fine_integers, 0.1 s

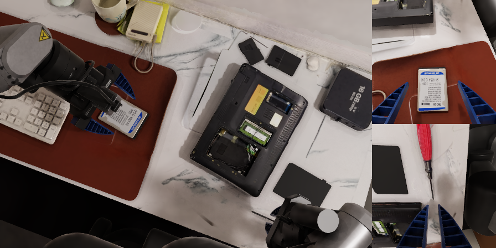R 191 -143 73, 1 19 -98, -99 15 2, 17. L 295 245 69, -11 -61 -78, -98 18 -1, 87. Camera 156 35 1075, 16 6 -98, 35 -94 0
19096,-14309,7277,-19521,22821,2001,1662,29488,24467,6923,16422,-19757,5804,8730

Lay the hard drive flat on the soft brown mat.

19222,-14251,7458,-19507,22784,1962,1716,29607,24318,7151,16410,-19709,5880,8770
